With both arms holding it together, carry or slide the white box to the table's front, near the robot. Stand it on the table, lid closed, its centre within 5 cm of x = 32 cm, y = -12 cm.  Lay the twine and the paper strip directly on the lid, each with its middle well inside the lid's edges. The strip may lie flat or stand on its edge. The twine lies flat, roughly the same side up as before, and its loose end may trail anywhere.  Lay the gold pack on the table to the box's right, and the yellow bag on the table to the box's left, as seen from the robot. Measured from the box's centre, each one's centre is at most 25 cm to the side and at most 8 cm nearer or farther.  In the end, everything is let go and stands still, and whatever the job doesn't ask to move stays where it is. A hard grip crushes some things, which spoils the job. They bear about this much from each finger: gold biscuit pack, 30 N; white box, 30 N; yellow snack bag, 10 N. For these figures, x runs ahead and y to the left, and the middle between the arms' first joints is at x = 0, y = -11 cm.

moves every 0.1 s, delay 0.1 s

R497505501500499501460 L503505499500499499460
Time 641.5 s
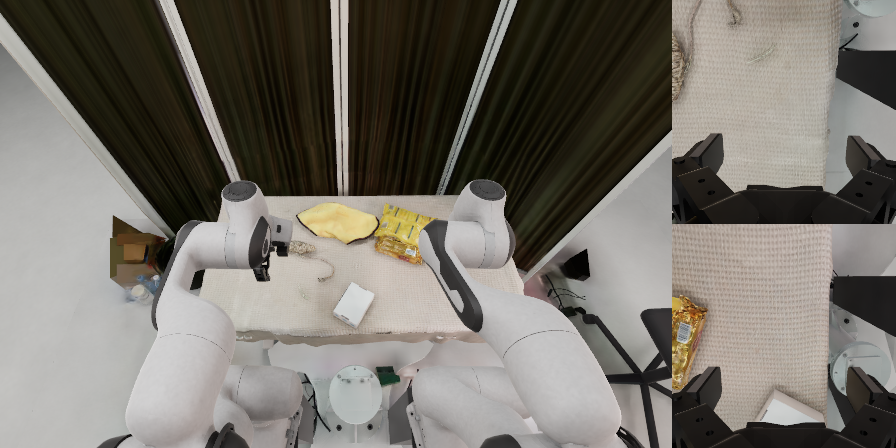C555 R566717363498600501498501400085e565633244 L443715363499600502497502400085e440634243

R494509502500499501460 L506510498500499498460
R484524503499497504460 L516525495501497496460
R474538505498495506471 L525539492501495493473
R461558507497493509485 L537558488501493490489
R454571508496491511500 L545570484500491489500
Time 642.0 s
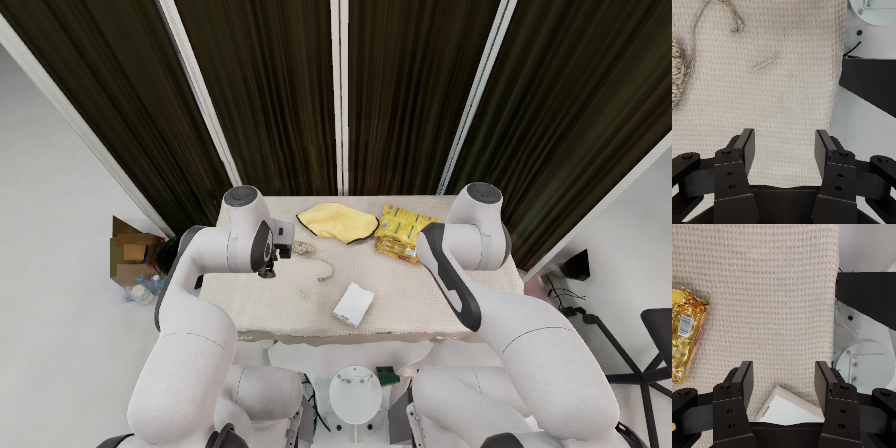C555 R563721364495600502500502400041e566632246 L446720363503600503499503400041e440634243

R450578509495491512500 L548577482500491488500
R450581509495490512500 L549580481499490488500
R450580510495491512500 L549581482499490488500
R451580511495491512500 L548581483498490488500
R454577510496491512500 L546579484497490489500
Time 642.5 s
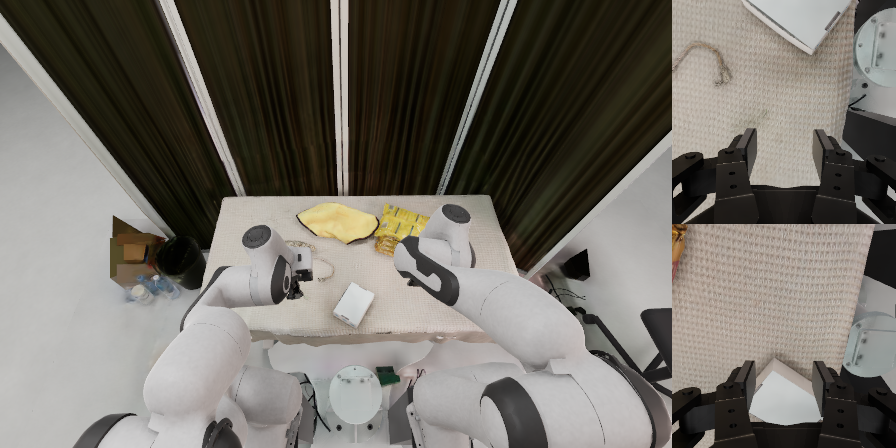C555 R544746367481598499512501401040e568627265 L464745358519598508511506401040e436632249

R457575510496491511500 L543577484496491490500
R464565510497493508500 L535568487496493492500
R469555512498494507500 L526561489496495494500
R477540512498496505500 L515548493496497498500
R483529511499497504500 L510535499498498500500
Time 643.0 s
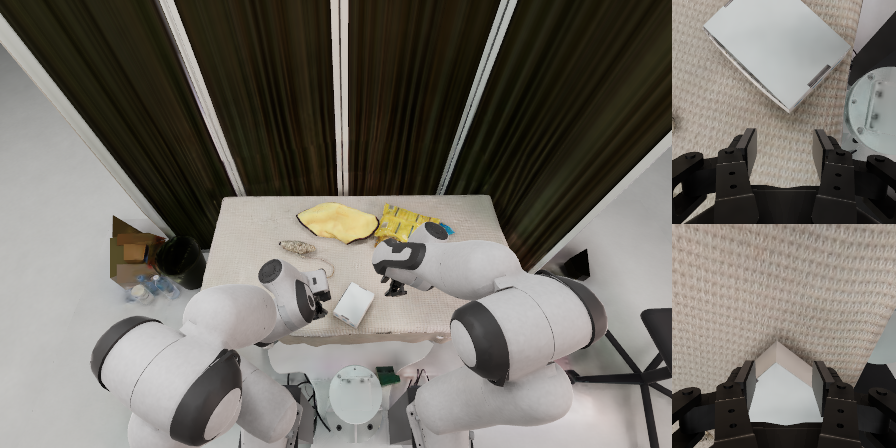C555 R530769369469595493521500402040e562626292 L479768352534594509522501402040e435625275

R490517509 L506521505
R494509506 L503512507
R495505504 L500507506
R496504502 L499505505
R496504501 L499505503
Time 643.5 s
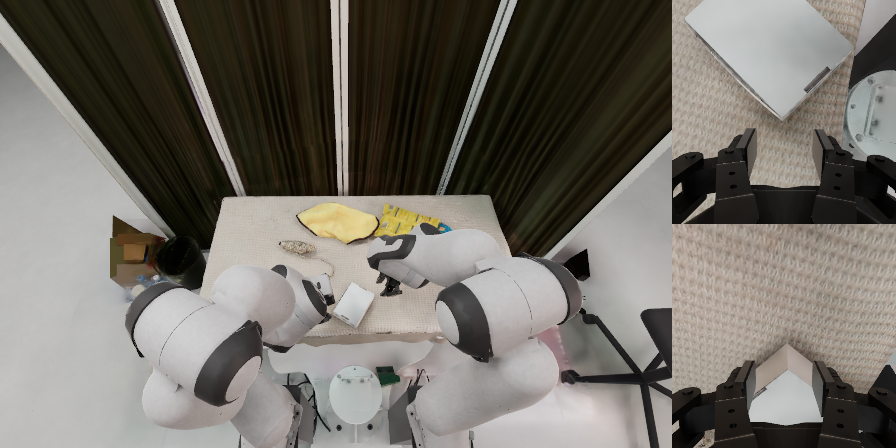C555 R527774371467594492523500403040e559628300 L482774352534594509523500403040e441625286

R496504501 L499505502
R497505500 L499505501
R498505501 L500504500
R500504501 L500503500
R500503501
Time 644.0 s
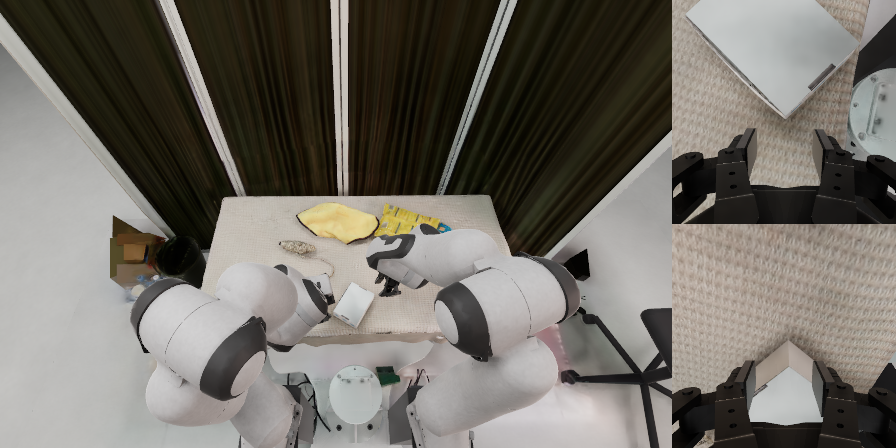C555 R526774371466594492523500403040e558628301 L481775352533594508524500403040e442625287

hold
hold
L500498500
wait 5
R501502499 L502501499
R501505498 L503504499
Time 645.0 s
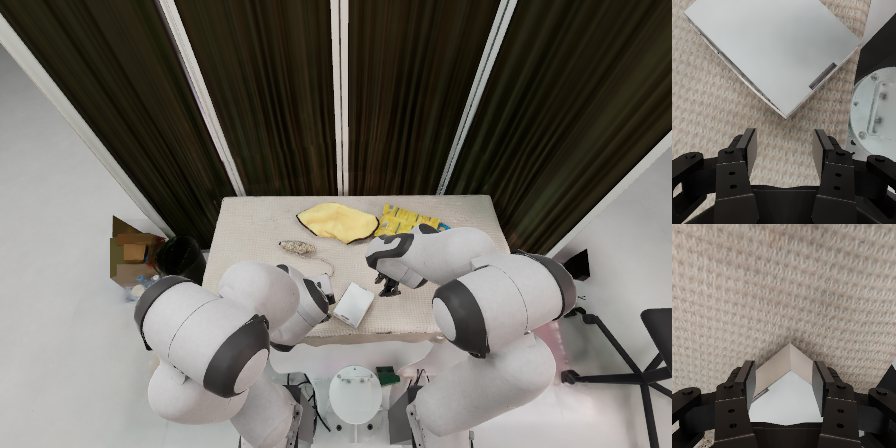C555 R526775371466594492523500403040e558629302 L481775352533594508524500403040e443626289

R502514497500499500500 L505513498
R502522496 L506521498
R502530496 L505531499
R501534496 L503536501498500503500
R499528498 L502532503497500503500
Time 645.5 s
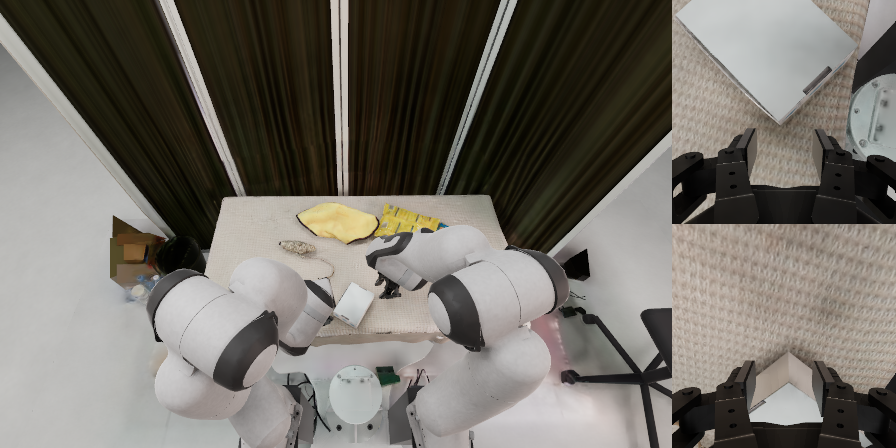C555 R527780371465593493523501403040e556630305 L483779351535593511524502403040e447626292

R492520499 L508525505497500502500
R487513499499498499500 L514518506
R485507499 L516512506
R485503498 L517507504
R487501498 L516505502
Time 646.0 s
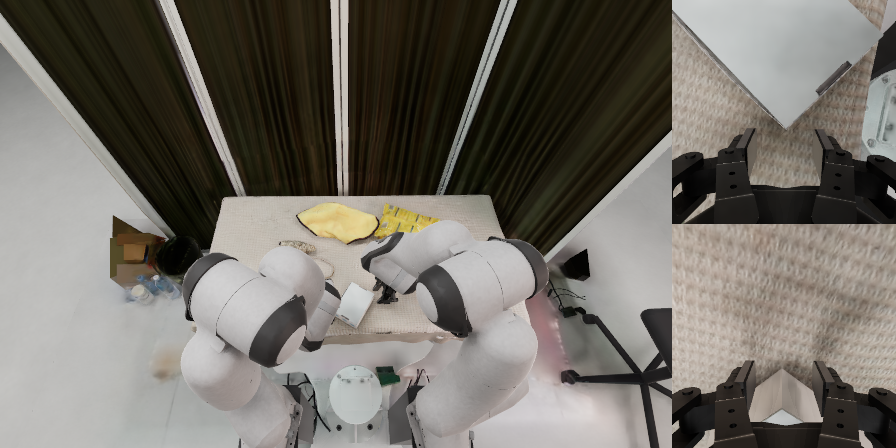C555 R525786369467594491525500403040e553633311 L484785353533594510525501403040e456629300

R488500498 L515504501498499499500
R489499498 L515504500
R489499498 L514504499498498500500
R489498497 L514504499498498500500
R491498498 L512504499498498500500
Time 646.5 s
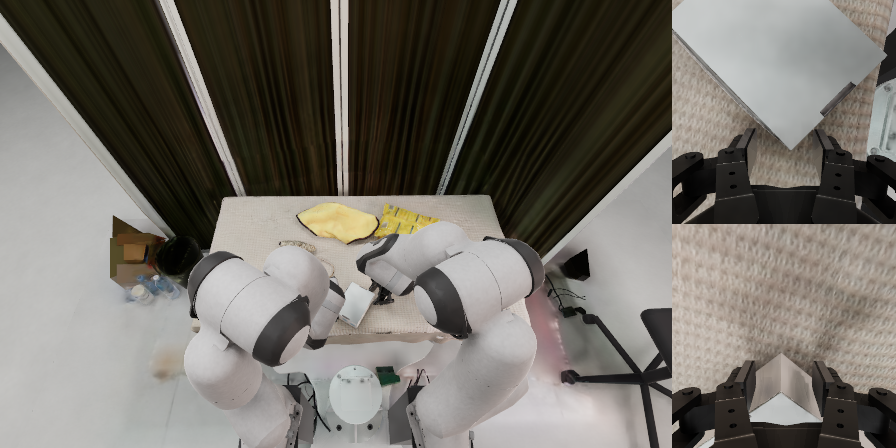C555 R521786368467594491526500404040e552633311 L488785355533594510524502403040e458630300

R493499498 L510504499498498500500
R493499497 L509504500
R493499497 L508504500
R493499497 L508504500
R493499497 L508504500
R494499497 L508504501
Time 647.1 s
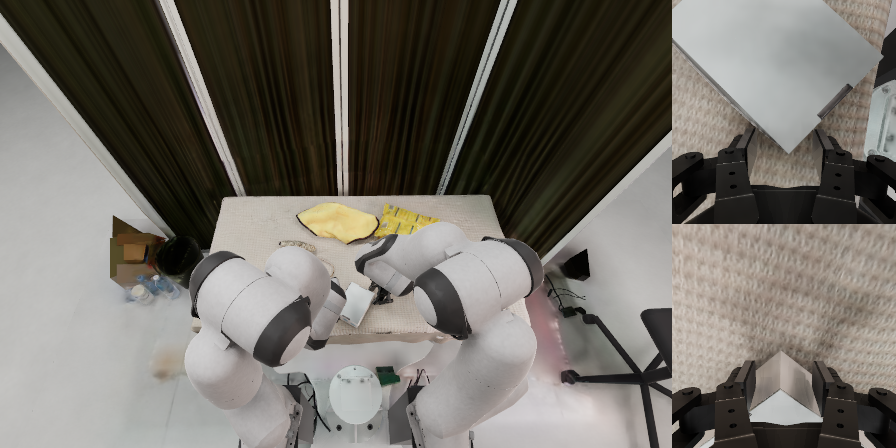C555 R521786369467594492525500403040e552633311 L488785354533594510525501403040e458630300

R494499496 L508503501
R495499496 L508503501
R495499496 L508503501
R495499496 L508503501
R495499496 L507503501
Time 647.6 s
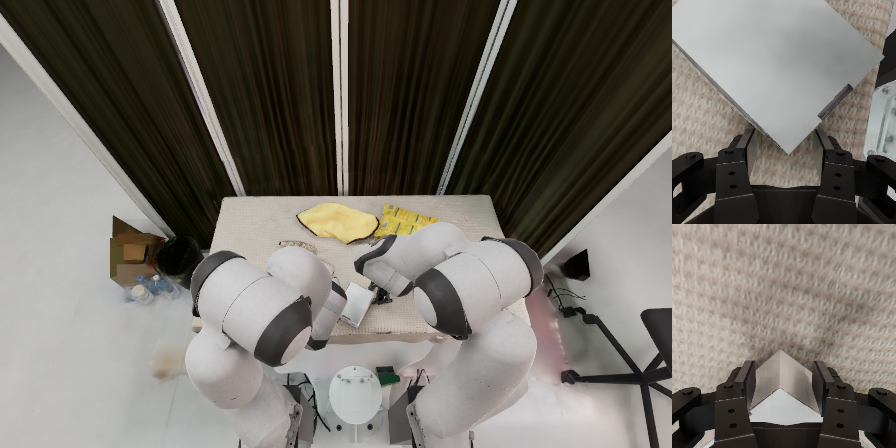C555 R521786369467594492524500403040e551633311 L488785354533594510526501403040e458630301

R495499496 L507503501
R495499496 L507503501
R496499496 L508503501
R496499496 L508502501
R496499496 L508502501
R496496496 L508500501
R496493496 L508497501
R495485496 L508488501
R496477495 L508480501
R489469494 L501471501
R483463491 L495463499501502498500
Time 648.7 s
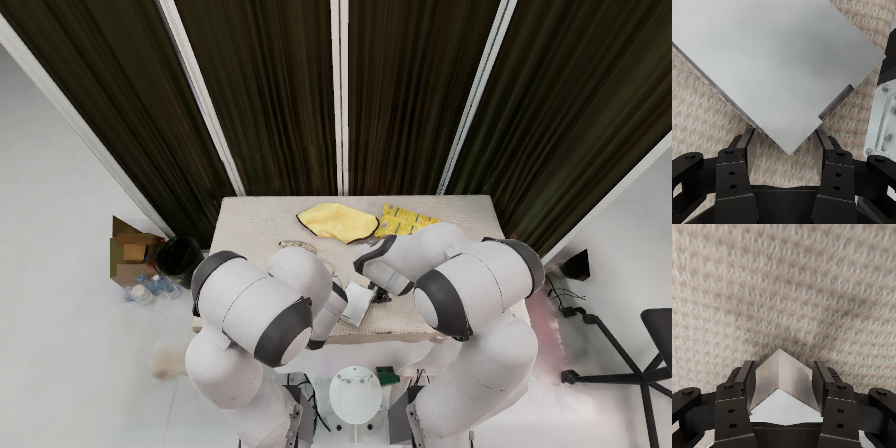C555 R520784370468594493523500403040e552632310 L488785355530595508527500404040e458630300

R476474488 L486470497501503496500
R470488485499499501500 L480479495502503494500
R476506484 L485494494501503493500
R484521485 L493506495501504493500
R494526489 L503510498501503493500
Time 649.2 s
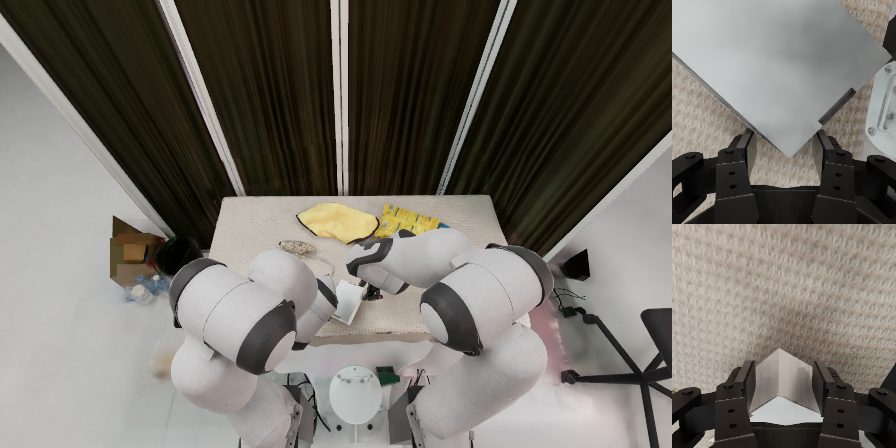C555 R511778369466594493523501403040e552630305 L480782354528596508527501404040e452628297

R500528493 L509512502500503495500
R505523498 L509511505500503496500
R507517503 L506509507500502496500
R509510506 L499505505501502497500
R513505508 L494503503501501497500
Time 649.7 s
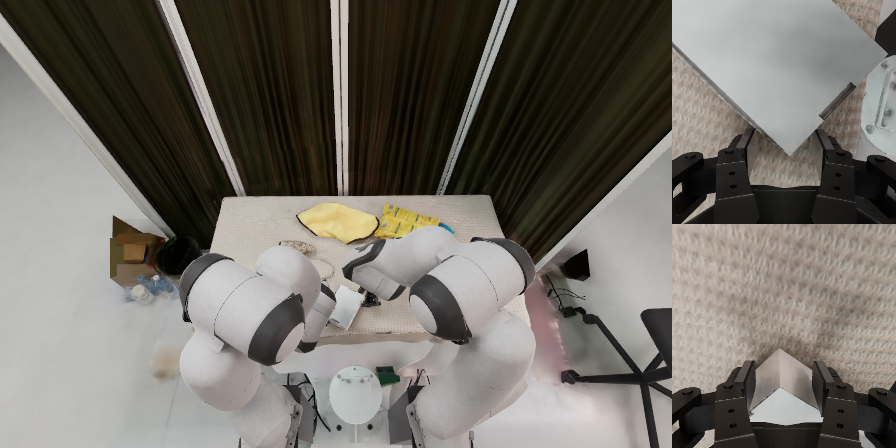C555 R511786366467594492522499402040e549633310 L479786351530595508525500403040e455629300

R515502508 L492501502500501497500
R518501509 L490500501500501497500
R517501509 L491500500500501497500
R516501509 L492500500500501497500
R514501508 L494500499500501497500
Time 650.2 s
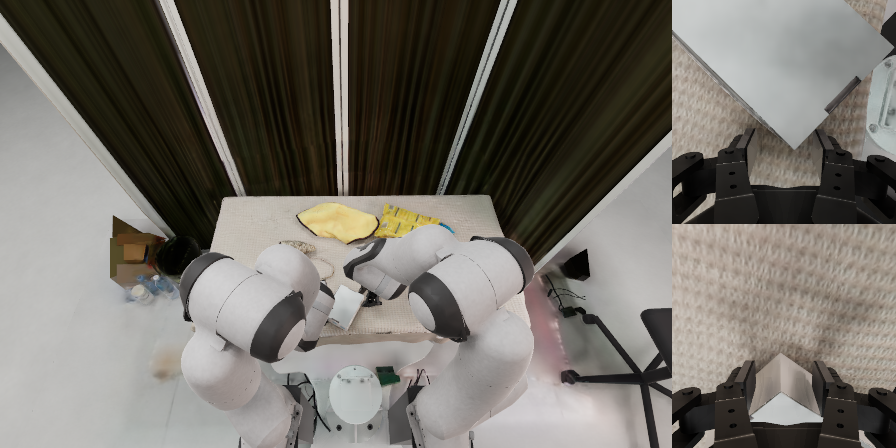C555 R512786366467594491523499403040e549633311 L478786352531595509525501403040e455629301

R513501508 L495500498500502497500
R511501507 L496500498
R508501505 L496500498
R504501503 L495500498
R500502500 L496500497
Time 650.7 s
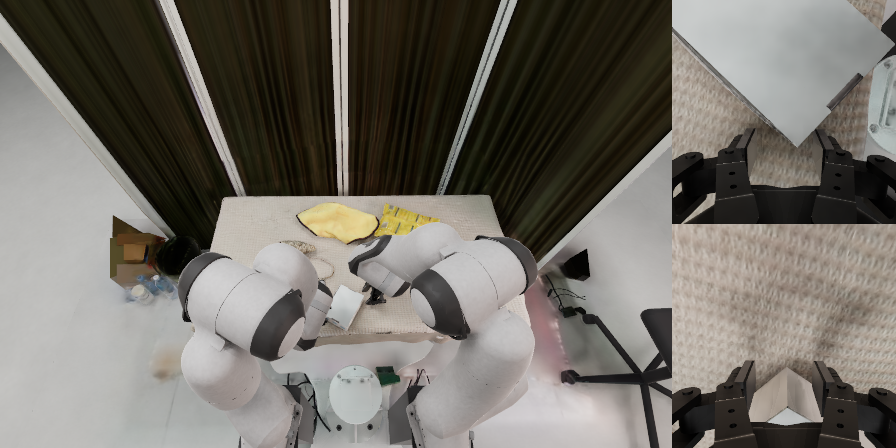C555 R516786369466594492523500403040e550633312 L477786353532594509524501403040e455629301

R499502499 L497500496
R499502499 L499500495
L500499496
L501499497
L501498498
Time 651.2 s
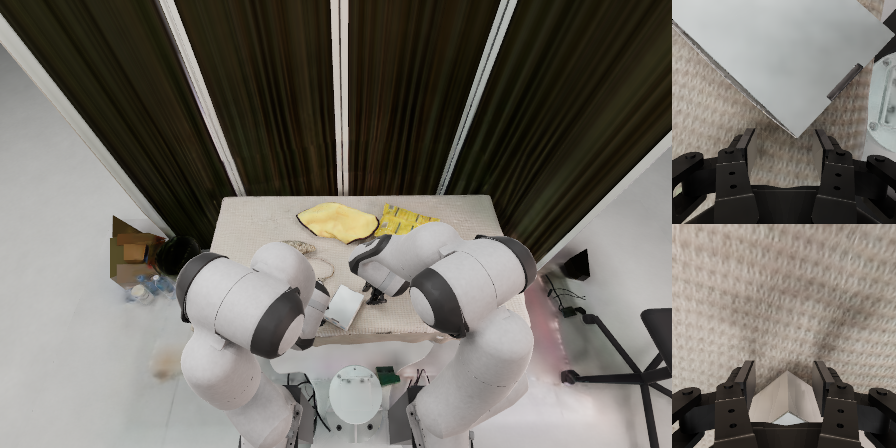C555 R516787369466594491524500403040e550633312 L476787352533594508524500403040e454629301

L502498499
L502498499
L502498500
L502498500
L502498500
L502498500
L502498500
L502498500
R500496500500500499530 L501494499500500500530
R500493500500500499530 L500491498500499500530
R501485500500500500528 L498481497499499501528
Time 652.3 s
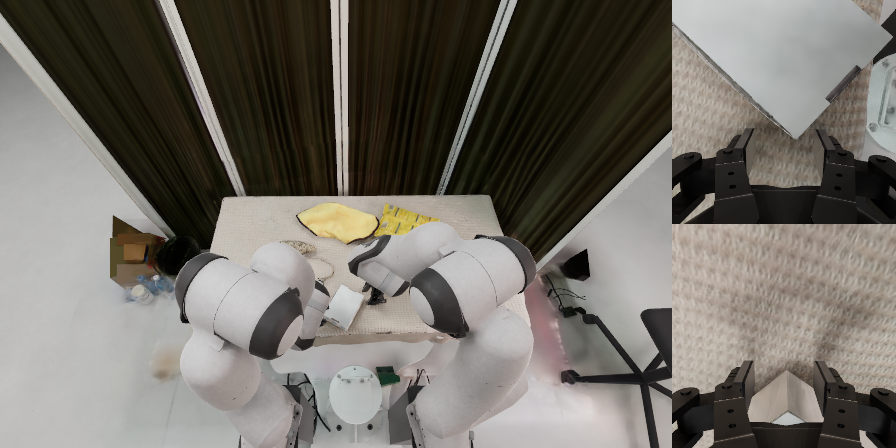C555 R516787369467594491524499403047e550633312 L477786352534594509524500403048e453629300

R502476501501500501517 L496472495499499501515
R503464500501500501506 L492458497
R505453499 L490447498
R514449505500503500500 L481453521503501504500e457493442
R523449511499507497500 L473462544504504507500e479497468
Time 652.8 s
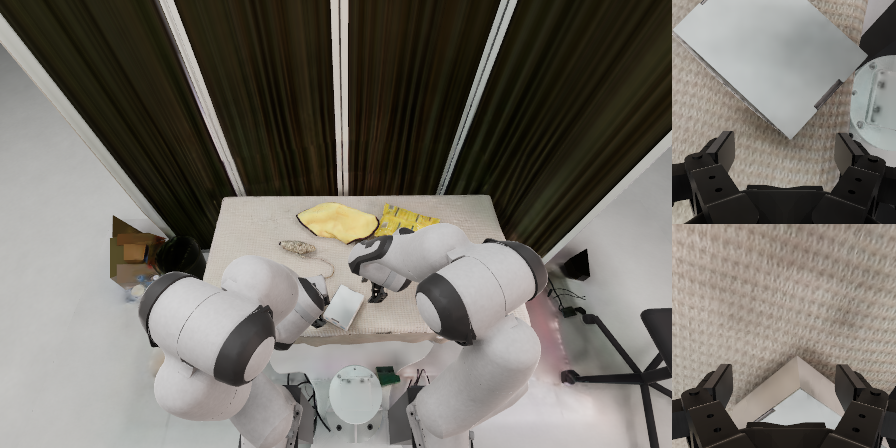C555 R516780372469595491525499403070e553631308 L477777352532595506522498403070e444626290

R537463524498514493500 L467478564503507509500
R546477536497519491500 L465494576500508512500
R551490546497522489500 L467506584498510514500
R552497553496523489500 L469515590496511515500
R551502557497524488500 L469523593494511516500
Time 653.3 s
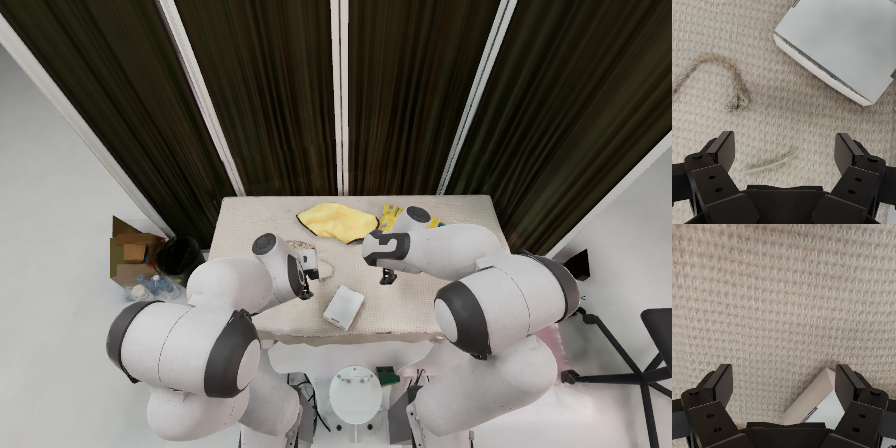C555 R529768384479598496505497400070e558629302 L466764373525596510511508401070e439626285

R550505559497524488500 L467527595494511517500
R546507556497523488500 L466528594494510517500
R543507553498521489500 L465526592494510516500
R536506545498518491500 L468524580494509514500
R531504538499515493500 L470522570495508513500
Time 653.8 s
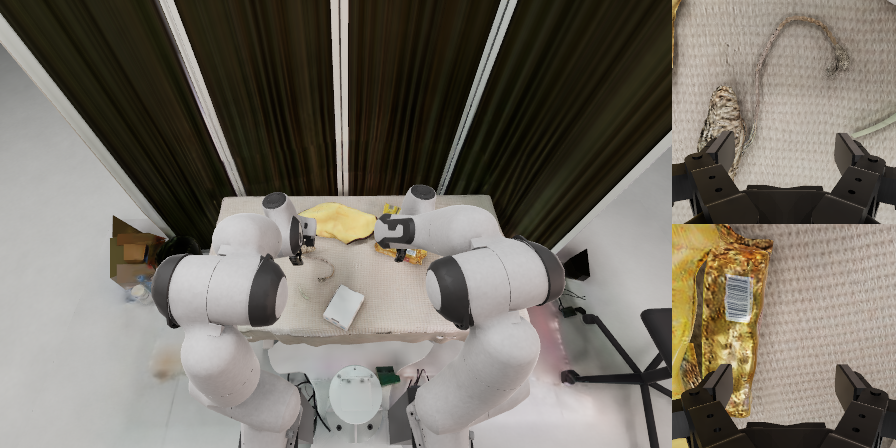C555 R546768405494600500475499403070e558632313 L457766403510599505495505400070e446631309

R523503526499511495500 L474520553496506510500
R517501518499508497500 L478518539496505509500
R511500509499505498500 L481516525497503507500
R507499503498502499500 L483514516497502506500
R505498500 L484513511497502505500
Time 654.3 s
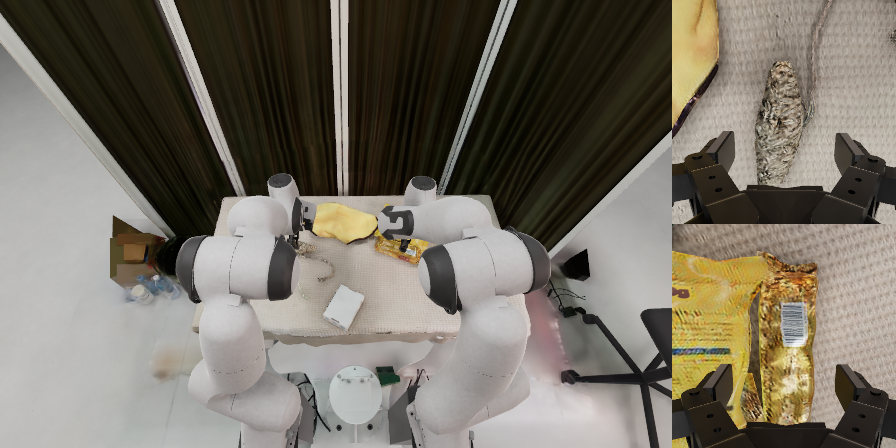C555 R553769414500600501463501407070e556636320 L453768418504600502489503401070e449637321

R504498499 L484513508497502505500
R504498500 L484513508498502505500
R504498499 L484513508498501505500
R504499500 L487513508498500504500
R503499500 L491510506498500503500
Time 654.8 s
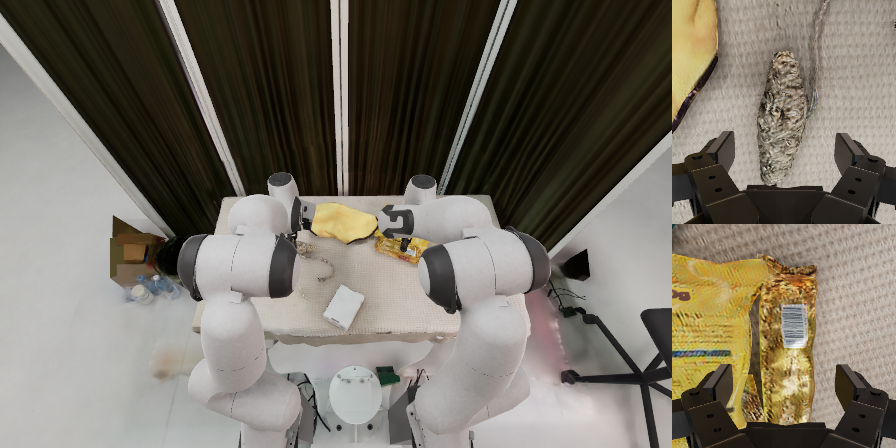C555 R553769414500600500463500407070e556636320 L451769419502600501488501401070e449638323

L497506504
L501502502
L502498500
L502496498
L502496497
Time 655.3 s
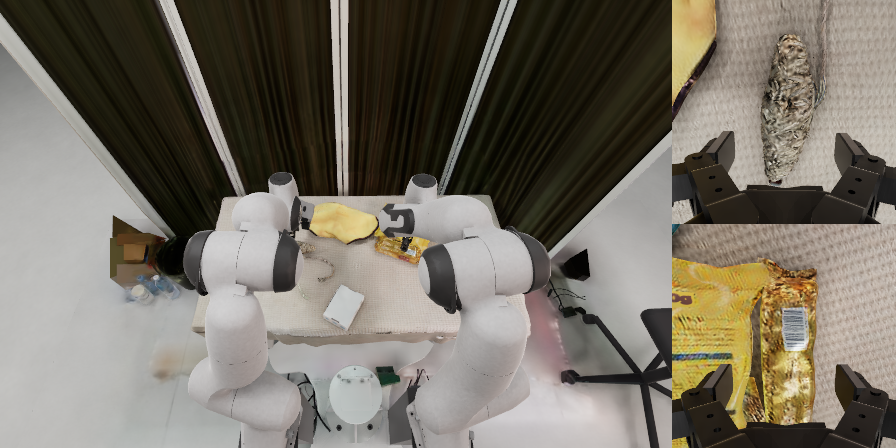C555 R554769414500600500463500407070e557636320 L449772421500600499487499401070e449640326

L502497497
L502497497
L502497497
L502497497
L502497497
L502497497
L501497497
L501498497
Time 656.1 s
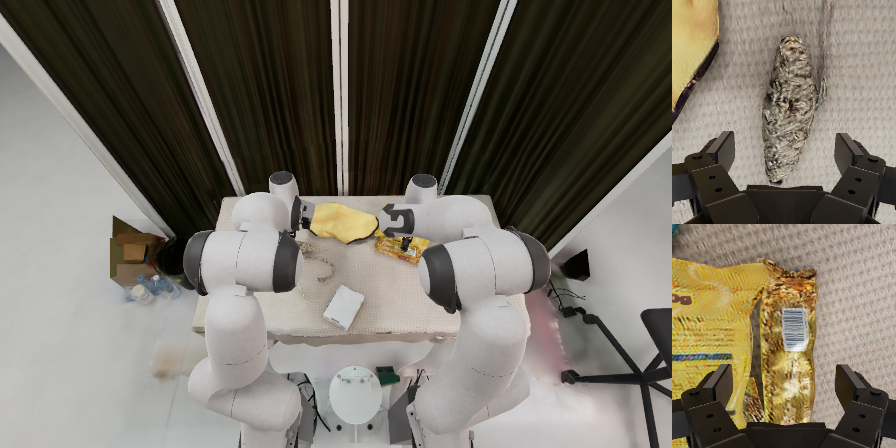C555 R554769414500600499463500407070e557636320 L449772421500600499488499401070e449640326

L500500497
L500501497
L500502497
L500501498
hold
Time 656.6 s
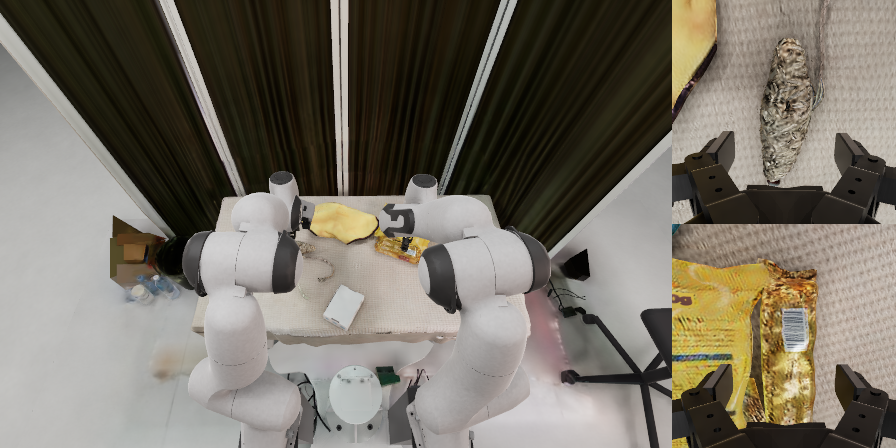C555 R554769414500600499463500407070e557636320 L449771420500600499488499401070e449640325

hold
hold
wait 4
R498502501500500500486 L501505500501501500500
R496504501500500500486 L502510499501503500500
R492507502500501500487 L503520498501504500500
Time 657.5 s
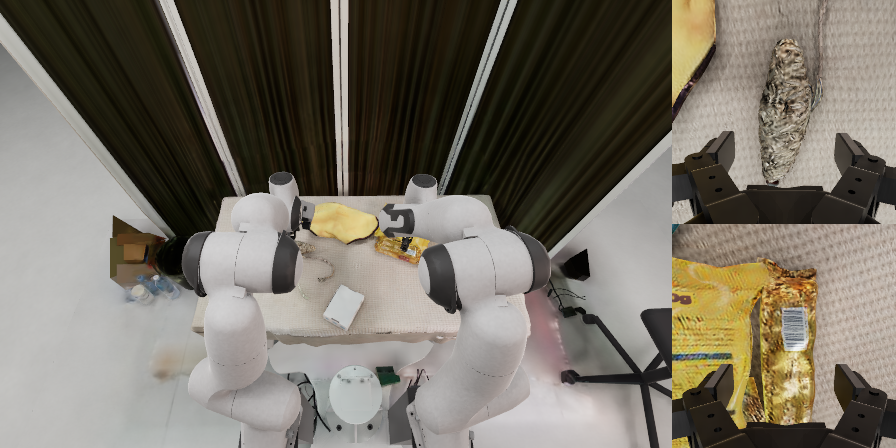C555 R553769414500600499463499407063e557636320 L450771420500600499488499401070e449640325

R488511503 L502529499500505500500
R486514504 L501535501500505500500
R485516505 L499541504500504500500
R488516505 L498540506
R492515505502503500500 L497538507
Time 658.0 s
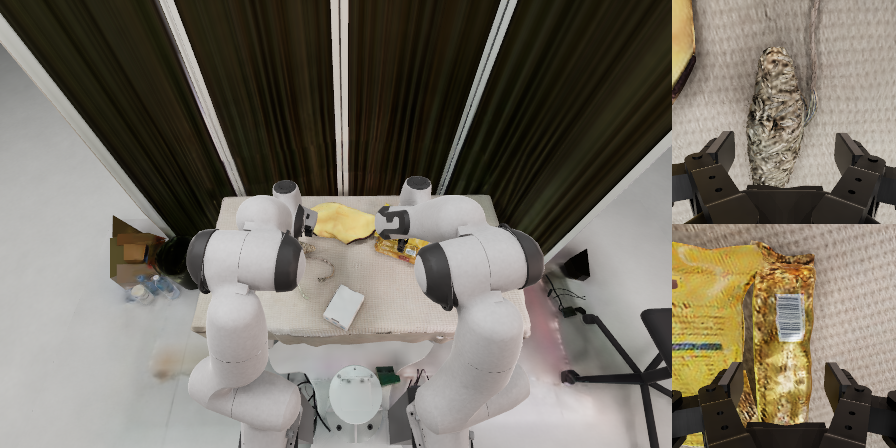C555 R550772414500600498464499407056e555638322 L451779418499600500484500401070e450641327

R495511504502503501500 L497530508
R496507503501503501500 L498523509
R496503502501503501500 L498515510
R495501503501503501500 L499511510
R495500502501503501500 L499509510
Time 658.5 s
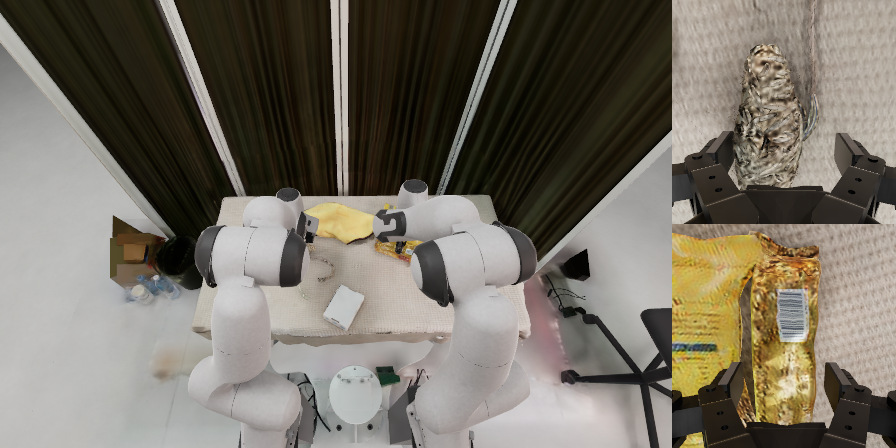C555 R549776415501600499464499407056e554639325 L451786417497600500483500401070e452644331

R495500502501503501500 L499509510
R496501501501502501500 L499509510
R496501501 L499509510
R496501501 L499509510
R496501500 L499508509
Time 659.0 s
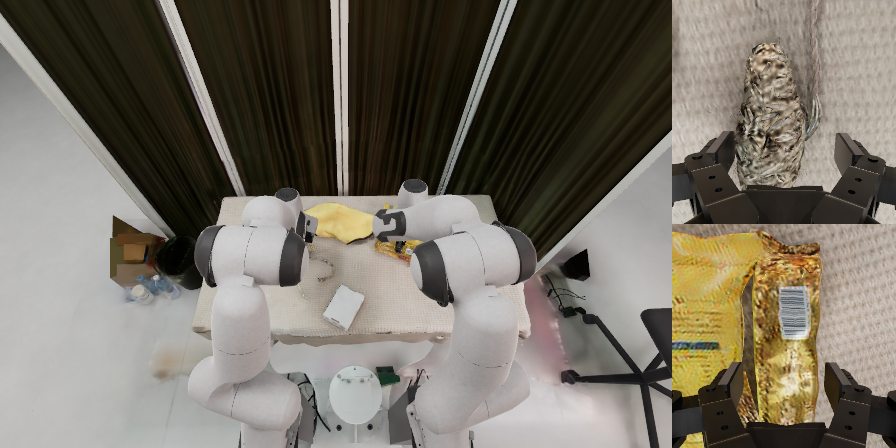C555 R549776415501600499463500407056e554640325 L451786418499600500483500401070e451645332

R498500500 L500506507
L501503504
L502500501
R502500500 L501498499
L500497498
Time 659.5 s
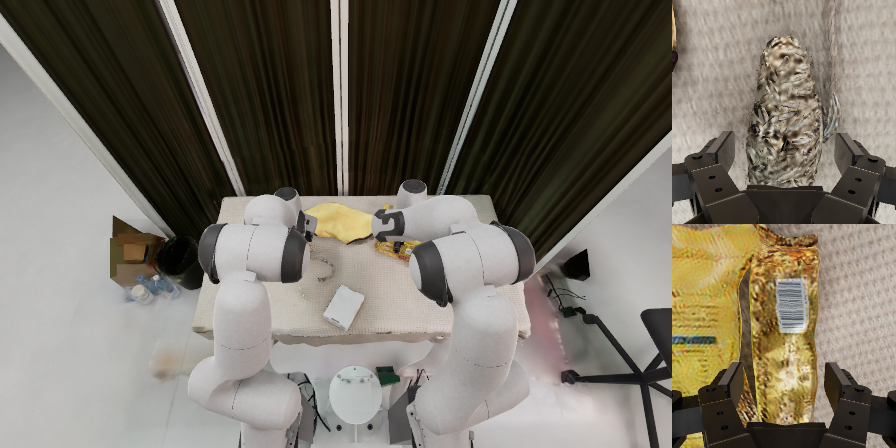C555 R548776415500600500462500408056e554640325 L450789420500600500483500402070e451647335

L500497498
L500497498
L500497498
L500497498
L500497498
L500497498
L500497498
R500501499 L500497498500500500460
R500503498 L500497498500500500460
R500507497 L499497497500500500460
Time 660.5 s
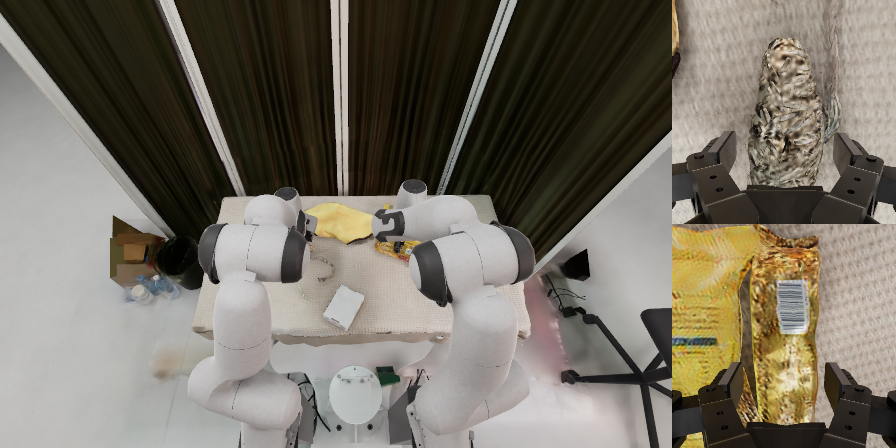C555 R548776415500600500462500408056e553640325 L451788420500600500483500402060e451647334

R499509497 L499498497499500500460
R499509496 L499500496499500500462
R499509496 L499501495499500500461
R499509497 L499500496499500500461
R499508497 L499500497
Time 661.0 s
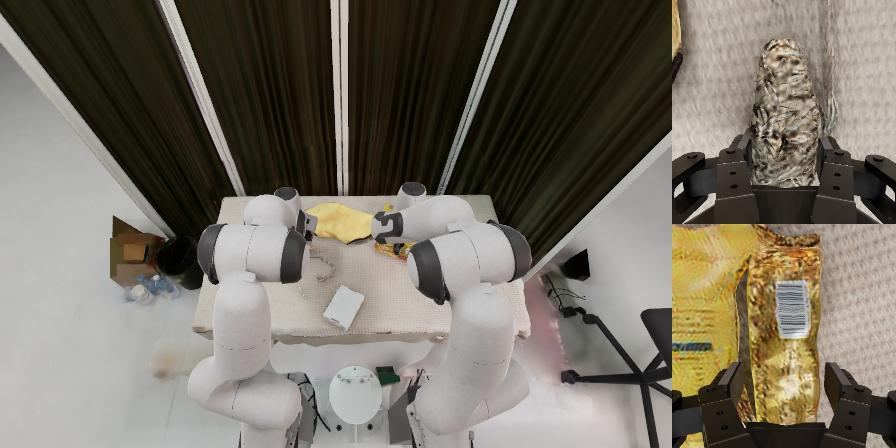C555 R548779415501600500461500408056e553641326 L451788420500600501483501402039e451647334

R499508497 L499499498
R499508497
R499507497
R498505497
R498503497
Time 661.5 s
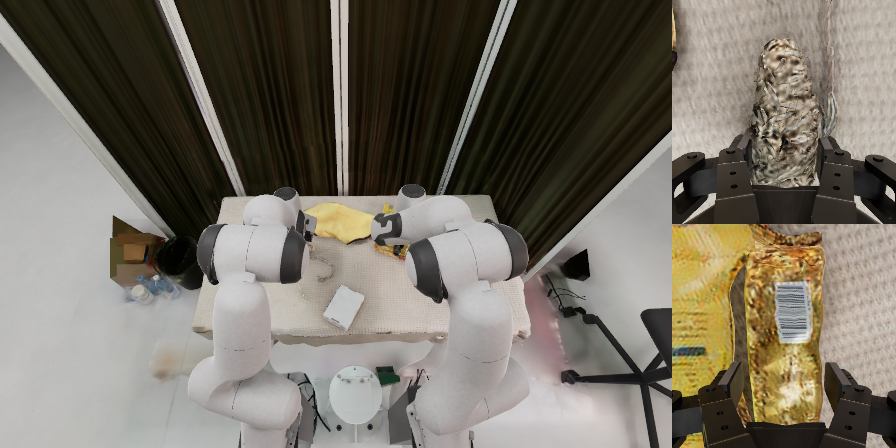C555 R548781415501600500461500408056e552642328 L450788420500600500483500401039e451647334

R498502497
R498501497
R498501497
R498501497
R499501498
hold
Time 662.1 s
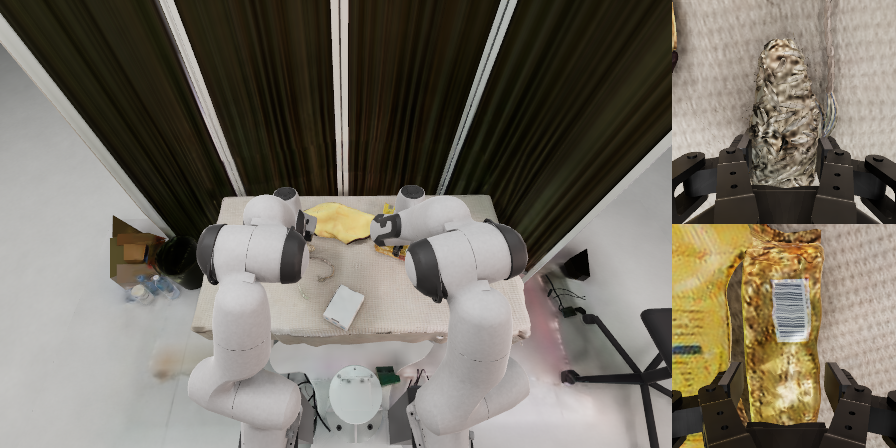C555 R548782415501600500462500408056e552642328 L450788420500600500483500402039e451647334

hold
R502499500
R502499500
R502499500
hold
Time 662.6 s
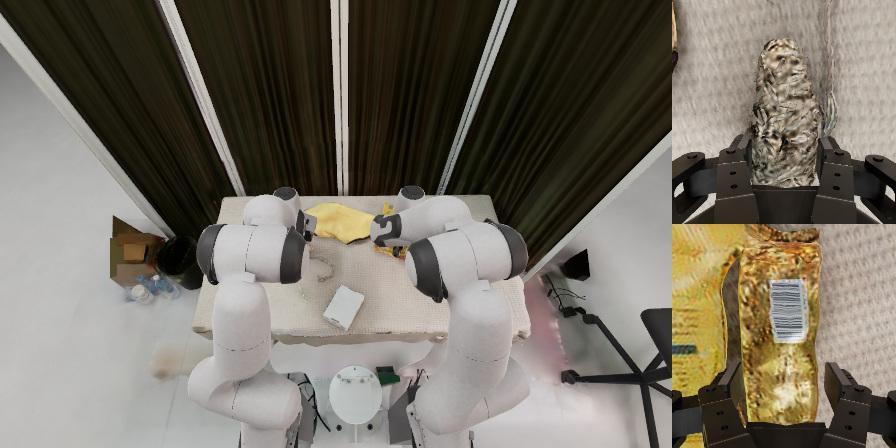C555 R548782415500600500462500407056e552642328 L450788420500600500483500402039e451647334

hold
hold
hold
R499498500500500500488 L501496500
R499498500500500500488 L501491500
R500498500500500500489 L501476500
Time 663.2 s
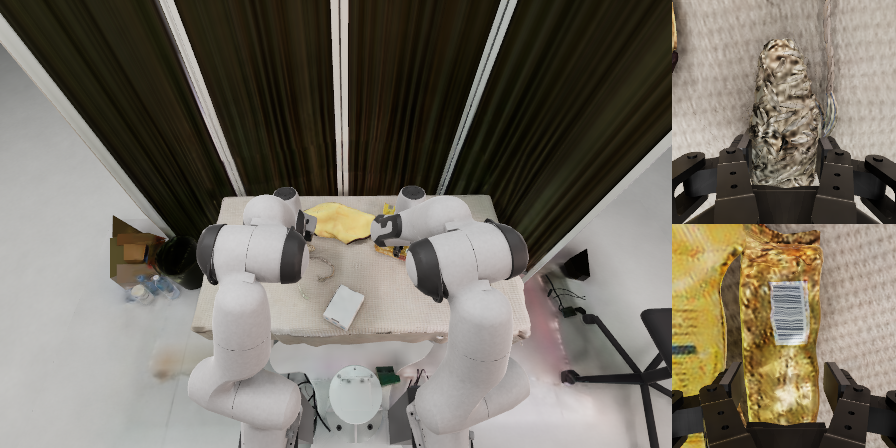C555 R548782415500600500462500407050e553642328 L450787420500600500483500402038e451646333

L500463500
R499499498 L499448500
R498499496 L499438500
R497498492 L499433497501497502490
R495497487 L500432494500494503490
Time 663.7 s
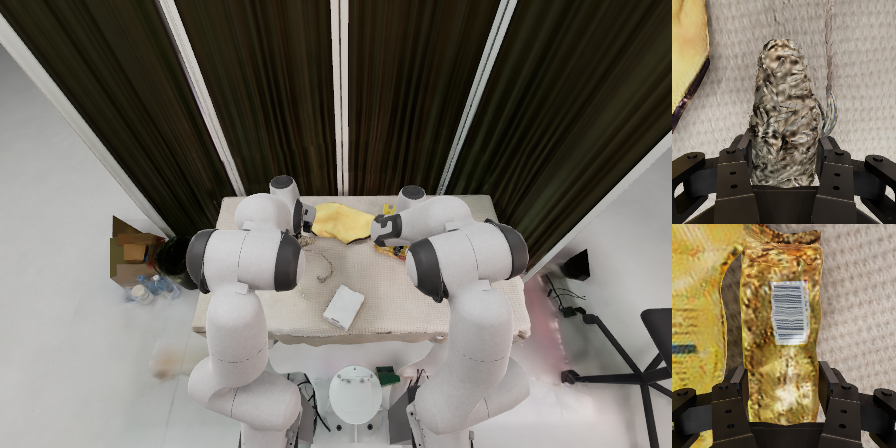C555 R548782415500600500462500407044e553642328 L452772420503600500483500401038e450640326

R492496481 L506444484500484504490
R490495475 L513457477500475504490
R490489468 L518477471500468504490
R491484463 L519491467500466504490
R494478457 L518501466500465505490
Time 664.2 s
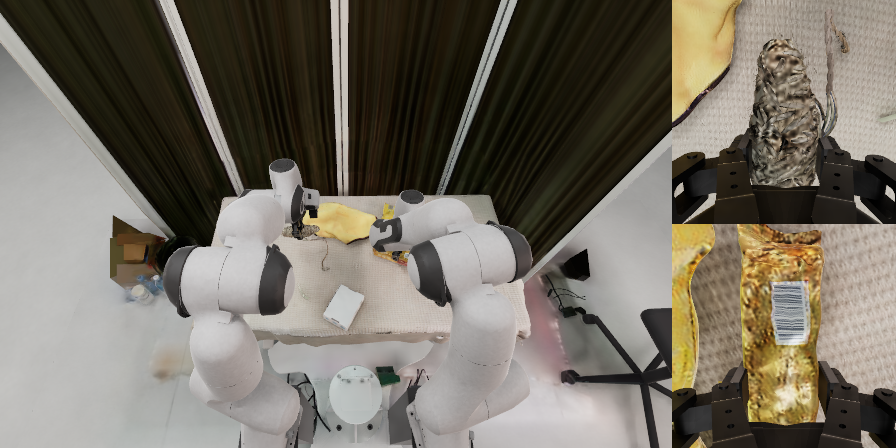C555 R546782409499600499463499407044e553640324 L458753415504600499509499400038e447632312

R497474453 L517504467500465505490
R501476445 L516503470501464505490
R504481438 L517502473503464504490
R506486433 L517501474504464504490
R506490430 L518501474504464504490
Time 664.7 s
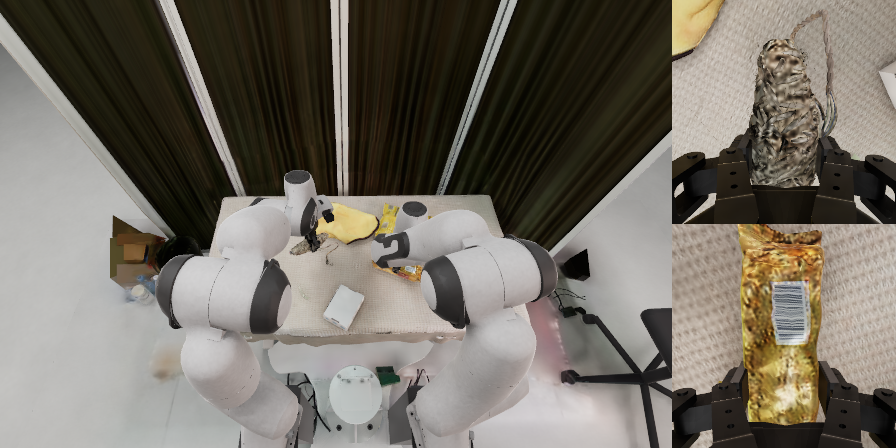C555 R545777392499600498463498407044e557632312 L468754402503600496552495415038e447629305

R505493430 L519500473504464504490
R504494432 L520500474504465504490
R502501444 L521500474504465503490
R500507456 L521500475504465503490
R499511473 L520500475504464503490
